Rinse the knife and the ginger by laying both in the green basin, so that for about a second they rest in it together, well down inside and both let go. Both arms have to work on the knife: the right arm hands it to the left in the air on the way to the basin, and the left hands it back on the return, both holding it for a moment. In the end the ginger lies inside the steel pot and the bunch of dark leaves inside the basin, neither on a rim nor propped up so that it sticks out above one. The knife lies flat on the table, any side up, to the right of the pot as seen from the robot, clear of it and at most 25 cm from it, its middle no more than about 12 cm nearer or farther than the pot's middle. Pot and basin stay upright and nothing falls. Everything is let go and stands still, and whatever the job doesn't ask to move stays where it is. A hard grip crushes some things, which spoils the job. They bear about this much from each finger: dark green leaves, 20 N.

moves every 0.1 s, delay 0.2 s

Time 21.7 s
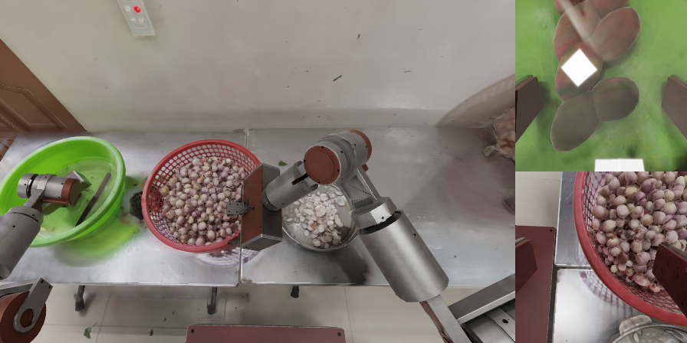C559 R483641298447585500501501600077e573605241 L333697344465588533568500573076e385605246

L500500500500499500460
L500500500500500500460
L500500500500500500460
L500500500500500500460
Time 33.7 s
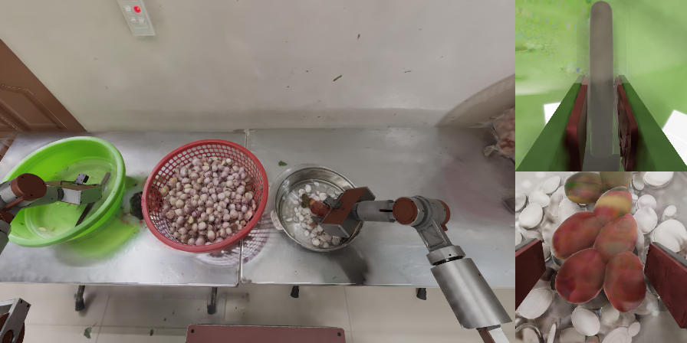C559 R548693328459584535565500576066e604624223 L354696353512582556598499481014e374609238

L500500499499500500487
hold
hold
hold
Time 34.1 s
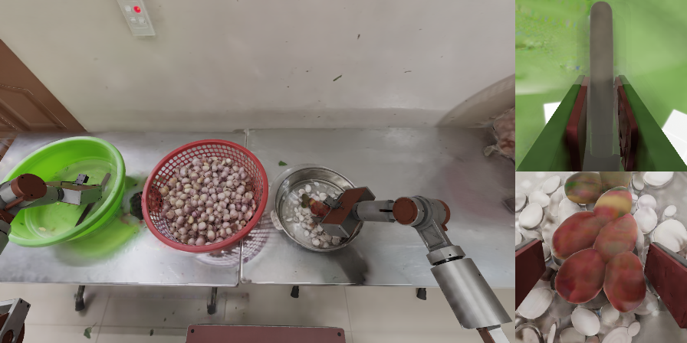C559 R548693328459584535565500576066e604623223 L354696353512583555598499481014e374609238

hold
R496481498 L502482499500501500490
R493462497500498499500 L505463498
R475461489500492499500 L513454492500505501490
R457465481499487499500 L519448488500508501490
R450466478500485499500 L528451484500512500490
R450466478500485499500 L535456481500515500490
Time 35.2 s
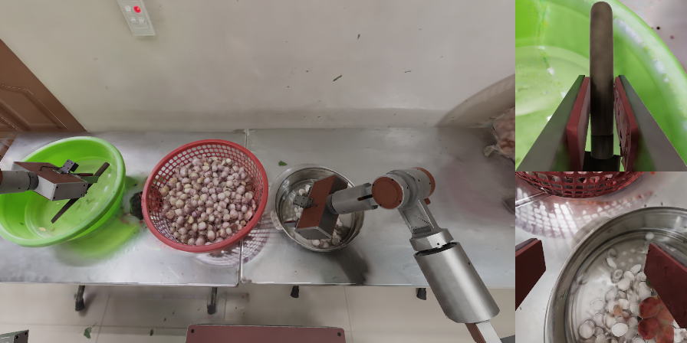C559 R519665314452585520539500592066e594619230 L374662342526582550588501453014e375617227

R450466478500485499500 L554492470499522500490
R450466478500484499500 L554493471499522500490
R452467479499485499500 L554493471500522500490
R454468479499487500500 L554493471500522500490
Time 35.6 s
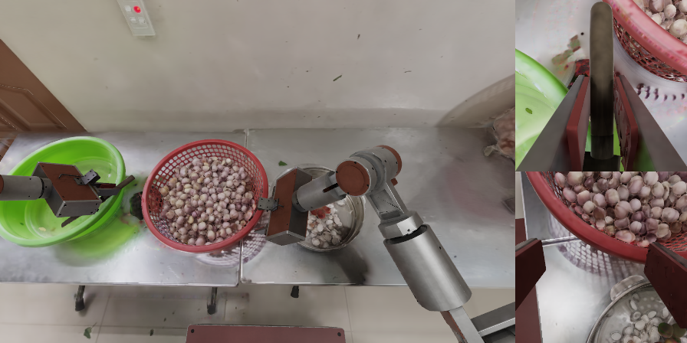C559 R497650305450586509517500599066e582611237 L397657330541583539568501427014e377620224

R474482489500493500500 L554493471500522500490
R492495497 L554492471500521500490
L554492471500521500490
L554492471500522500490
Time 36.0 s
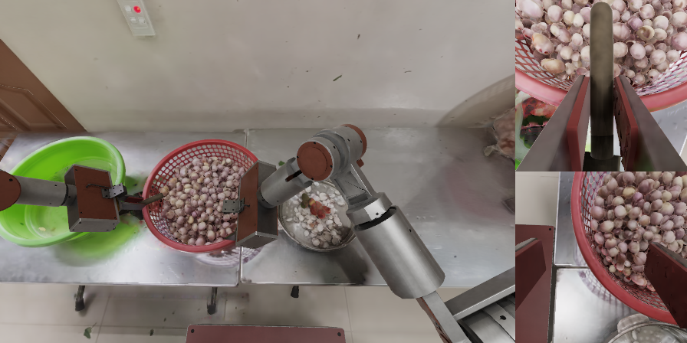C559 R482640299450586501502501600066e571603242 L421654317551583523540501408014e380622224

L554492473500521500490
L553493476500519500490
L551495484500513500490
L549497491500507500490
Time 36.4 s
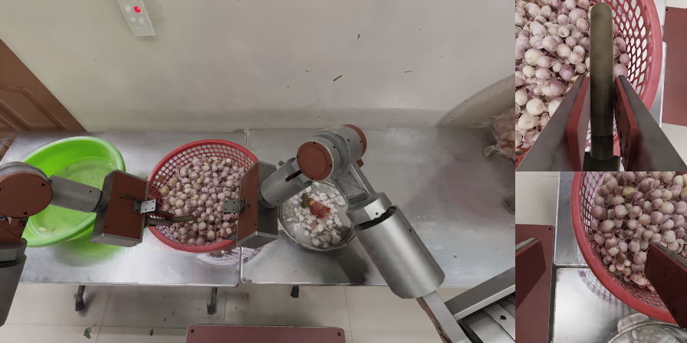C559 R482640299450587501502501600066e571603242 L444651304555583506509501400014e387622227

L544499496500503500490
L540499499
L522499500
L505499500
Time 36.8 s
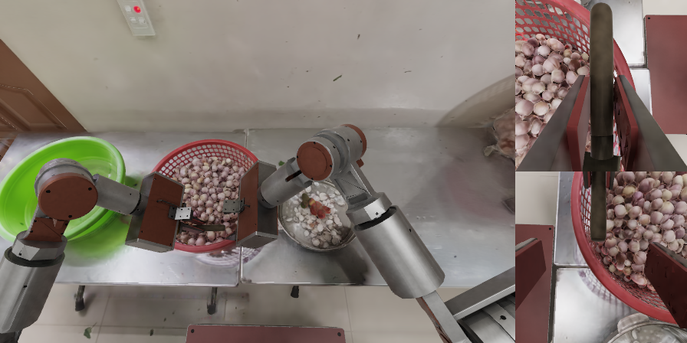C559 R482640299450587501502501600066e571603242 L464650300555583500499500400014e396621230

hold
hold
R495512500501500500479
R489524500501499501479
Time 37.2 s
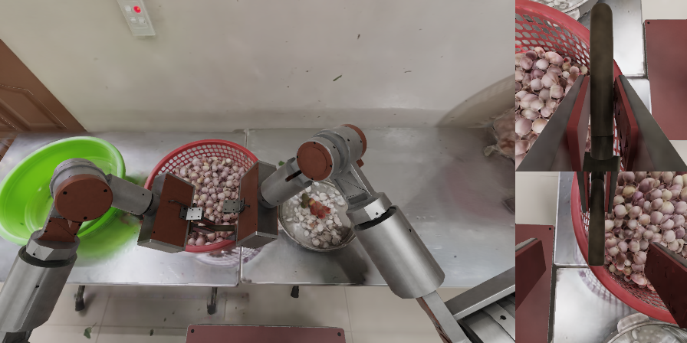C559 R482640299450587501502501600066e571603242 L468650299556583500499501400014e400621231

R488524499500499501492
R489520500
R493510500
R498502499
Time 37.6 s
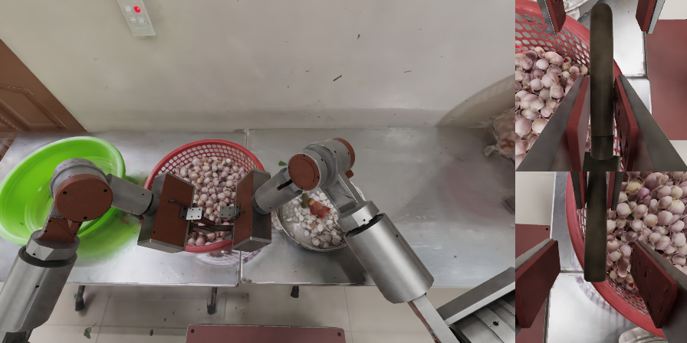C559 R478649299449586501501500600046e570604240 L468650299556583500499501400014e400621231

hold
hold
hold
R500500501500500500460
R500500500500500500460
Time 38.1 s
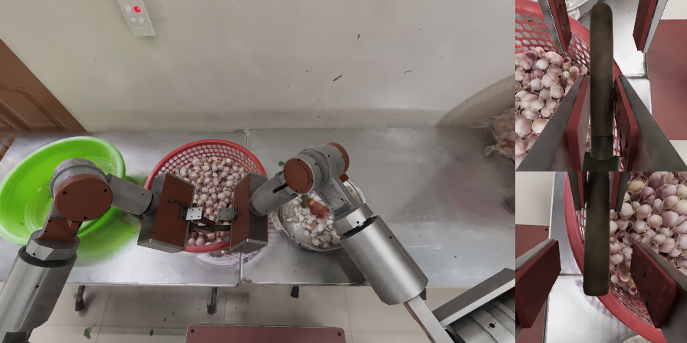C559 R477650299450586500501500600046e569604240 L468650299556583500499501400014e400621231

R500500500500500500474
R500501500500500500486
R500500500500500500486
R500500500500500500486
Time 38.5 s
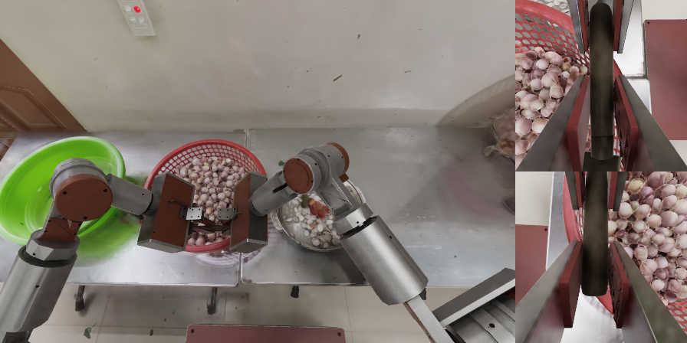C559 R477651299450586501502500600015e569604240 L468650299556583500499500400014e400621231

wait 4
L500500500500500500537
L500500500500500500537
L500500500500500500523
hold
hold
hold
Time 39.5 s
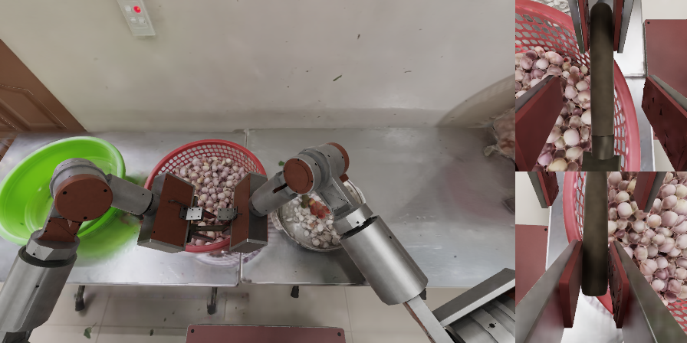C559 R477651299450586501502500600015e569605240 L468650299556583500499500400050e400621231

hold
R519500500 L496495500
R537500500500501500490 L493490500
R551503502500509500490 L489485500
R560506503499515500490 L487482500
R562509503498518500490 L480486501501501502500
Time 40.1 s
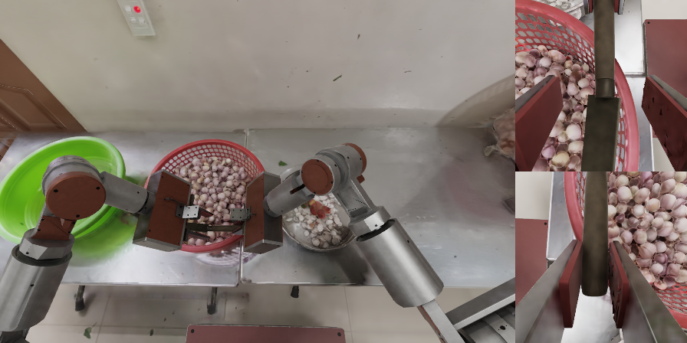C559 R487650299449586503504500600015e576609238 L466647300556583500499501400050e398620231

R563509503499520500490 L475490502501501503500
R562509502499520500490 L473497503501500504500
R562508503499521500490 L472502504502501504500
R562509503498521500490 L471504504502501504500
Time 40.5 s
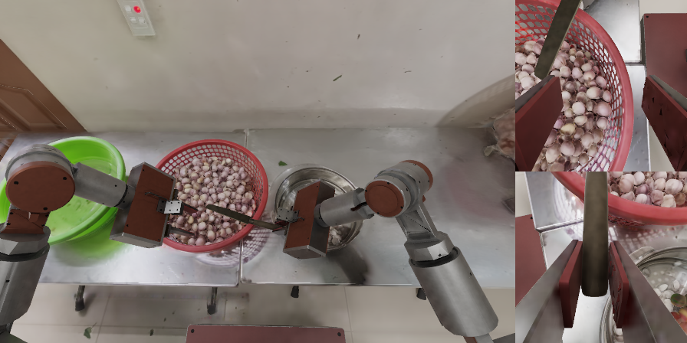C559 R513653300451586515532502595015e594620228 L457642300553585500499501400050e394618233

R562508502498520500490 L472505503502501504500
R562508502499520500490 L472505503502501505500
R562508503499521500490 L472504503502500505500
R562509502499521500490 L472504503502501504500
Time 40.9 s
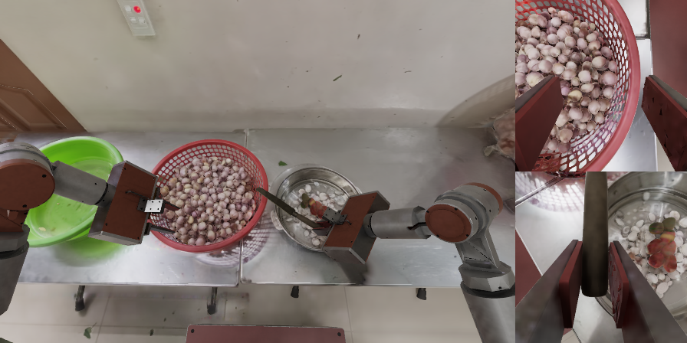C559 R539656301457586527560505580015e608626217 L445644302548588502497504400050e387617233

R561508502499520500490 L471505503501501504500
R562508502498520500490 L471505503501501504500
R562508502498520500490 L472505503502501504500
R561511502499520500490 L472504503502500505500
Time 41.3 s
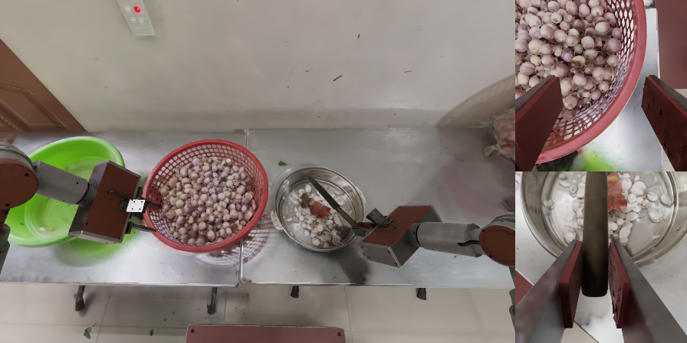C559 R566659301467587537582506557015e618630205 L433645304542591504495507400050e380616233

R559514502499520500490 L471504504502500505500
R552527501499518500490 L471505504502501504500
R546538501499515500490 L472505503501501504500
R526550500499508500490 L472504503501501505500
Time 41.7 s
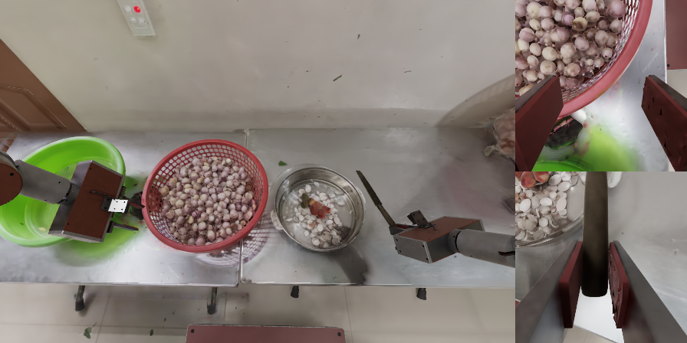C559 R591665302479587544595508530015e625631196 L420647305536593507493510401050e373614232

R509558500 L472504503502501505500
R501548498 L472505503502501504500
R500536498 L471505503502500504500
R500523499 L472504503502500504500
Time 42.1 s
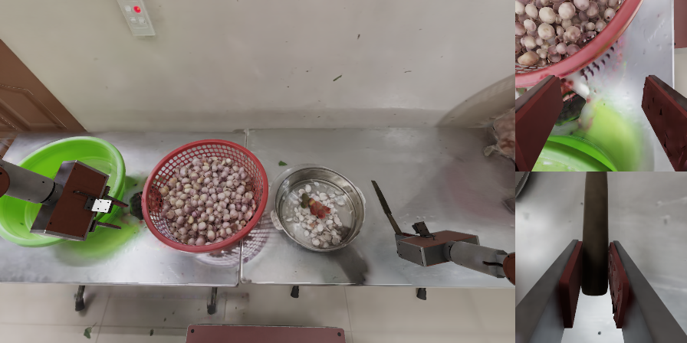C559 R602686302484588545598508519015e626632188 L408649307530595508491512401050e366613230

R500514500 L473504503501501504500
R500509500 L476504503501501504500
R499506500 L479503503501501503500
R500503500 L489502501
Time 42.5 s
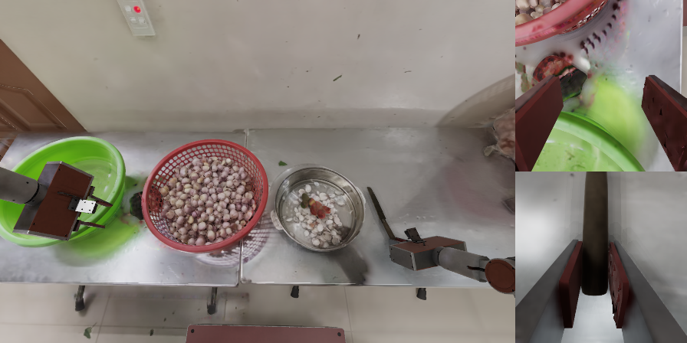C559 R602695302484588545598508519015e624633187 L397651308524597510489513402050e361611229

L497501500
hold
hold
R500500500500501500540 L504516508501495505500
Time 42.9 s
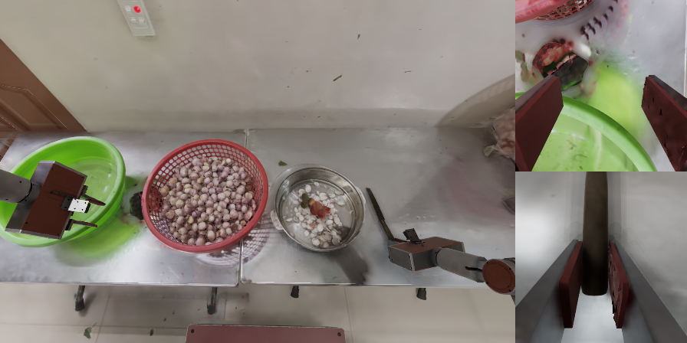C559 R602696302484588545598508519015e624633187 L392651309522597511488514402050e359610228

R500500500500501500540 L508531517502490509500
R499486500500500500527 L509540519502490509500
R500471499 L509544519502491509500
R502463493 L505545511501494506500
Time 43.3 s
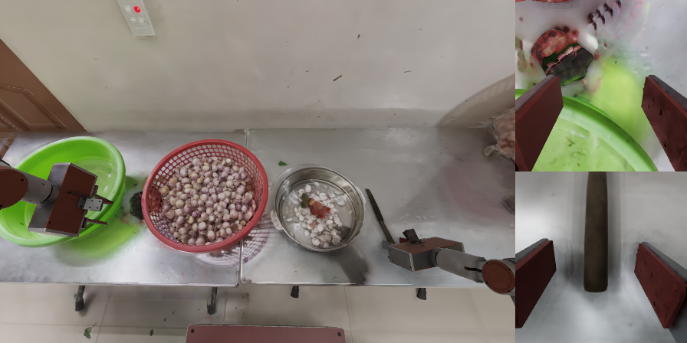C559 R601695302484588545598508519054e624633186 L394660314512598515497515401050e363612229

R503460488 L502545504500498503500
R504460484 L501542505
R504460479 L501539508
R505463479 L501527515
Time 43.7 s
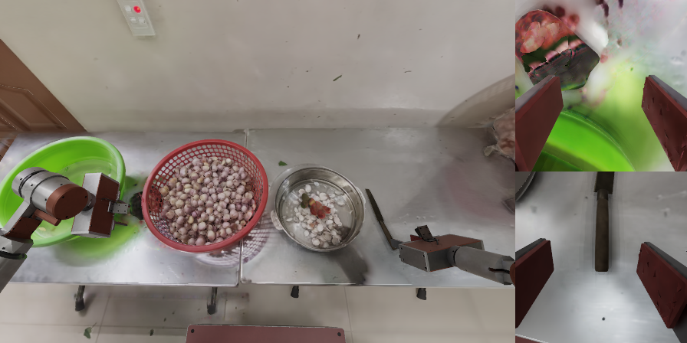C559 R602679299484588546598508519055e627632186 L395679319504599517503517401050e370616229

R504465481 L500518521
R503481490 L500509523
R501496498 L501503522
L502500521
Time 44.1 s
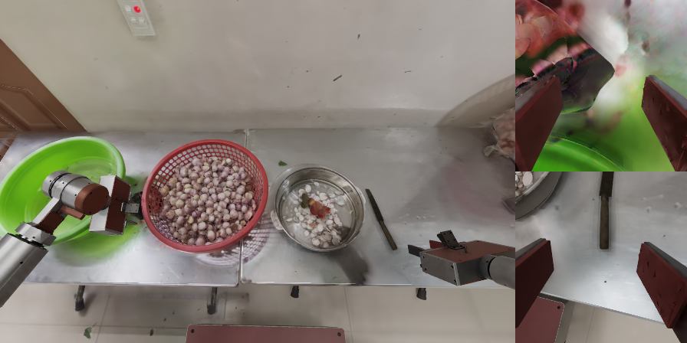C559 R603664291484587546598508519055e631631183 L395691325503599516503516401050e375614233

L502499520501500499500
L501498520
L501499520
L501499512
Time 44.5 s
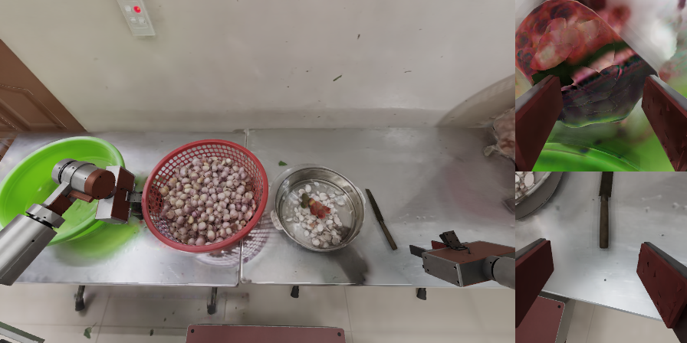C559 R603664290484587546598508519055e632631183 L396691334504599517503517401050e378609241

L500499503
hold
hold
L501503502499499500500
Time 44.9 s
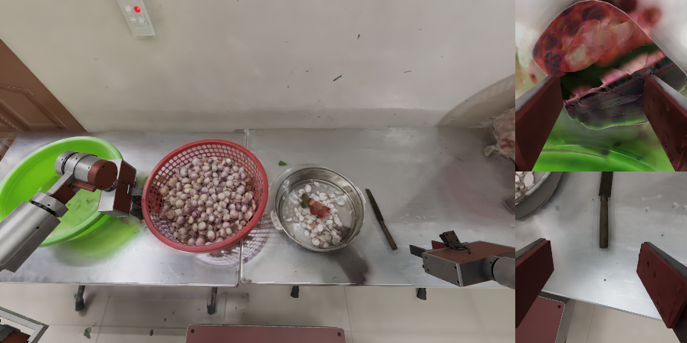C559 R603664290484587546598508519055e632631183 L396691338504598517503517402050e381606245

L502506503
L502507503
L500508501
L500508500
L501507500499500501500
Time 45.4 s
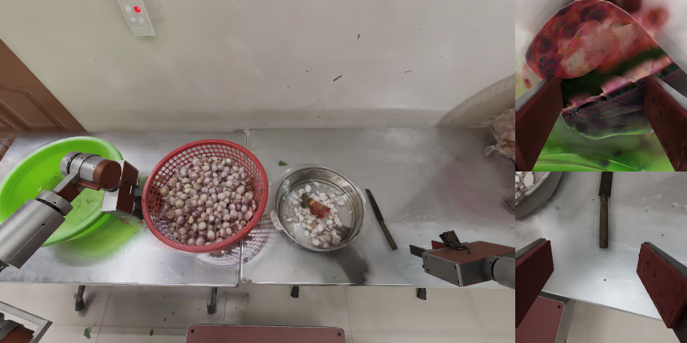C559 R603664290484587546598508519055e632631183 L397694339504599516504516401050e383604247

L501507501
L501507501
L500504500
hold
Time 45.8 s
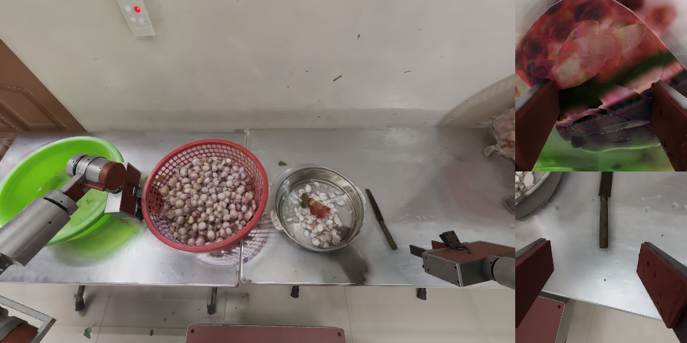C559 R603664290484587546598508519055e632631183 L397697339504599515504515401050e384603248

hold
hold
L500501500500500501495
L500501500500500501495
L500501500500500500491
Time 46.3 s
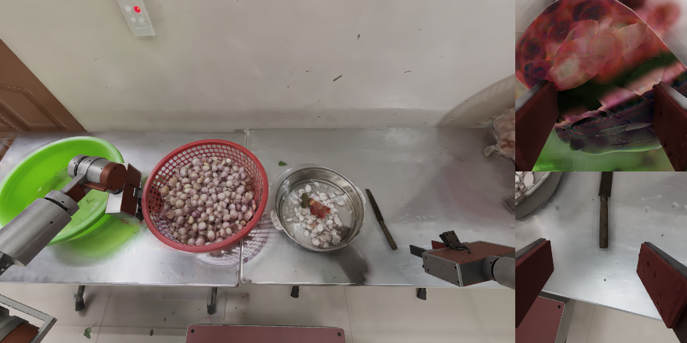C559 R603664290484587546598508519055e632631183 L397698339503599515504515401049e385603248

L500501501500500500491
L500501500500500500491
L500500500501500500491
L500500500501500500491
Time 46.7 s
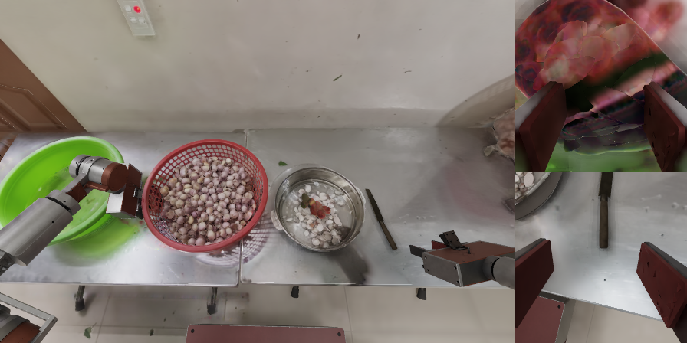C559 R603664290484588546598508519055e632631183 L397698339503599515504515401039e385603249

L500501500500500500491
L499501500500500500491
L500500500500500500491
L500500500500500500492
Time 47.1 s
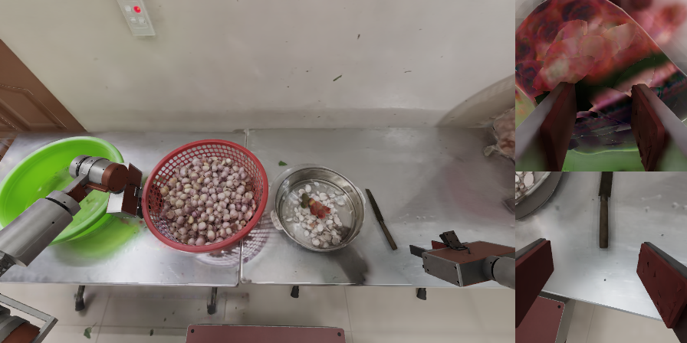C559 R603664290484588546598508519055e632631183 L397698340503599516503516401027e385603248

L500500500500500500494
L500500500500500500495
L500500500500500500495
L499494495500499501506
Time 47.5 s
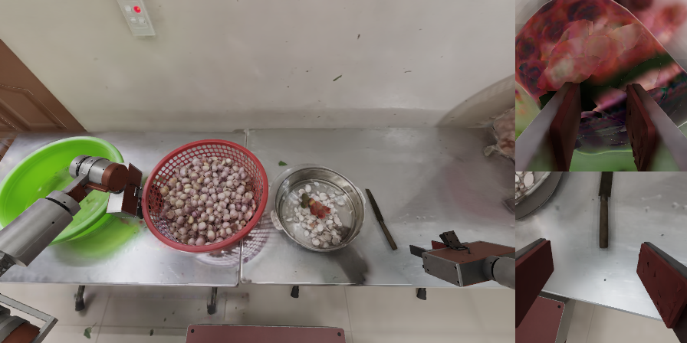C559 R603664290484588546598508519055e632631183 L397698340503599516503516401023e385604248

L498488490500499502500
L499491481
L500496473
L501498470
L501499469
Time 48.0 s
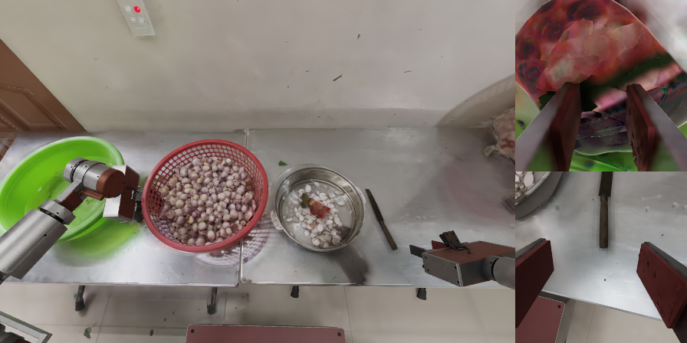C559 R603664290484588546598508519055e632631183 L397694334501599516504516401023e381609241

L501499469
L501500468
L502495467
L501491467500501499500
